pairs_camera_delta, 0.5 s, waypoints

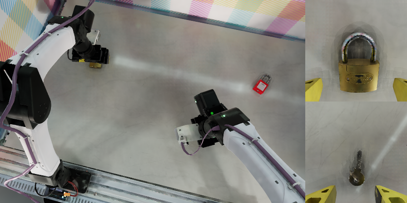R 168 110 702, -5 25 97, -25 -94 23, 40. L -236 -167 785, 0 16 99, 100 8 -1, 76. Camera 748, 1 -27 -96

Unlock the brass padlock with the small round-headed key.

R: position x=+0 y=+5 z=+20 rotation rx=+0.5 ry=+0.0 rz=+1.4 grip=-1 | L: position x=+0 y=+3 z=+18 rotation rx=-0.9 ry=+0.0 rz=+0.3 grip=-1
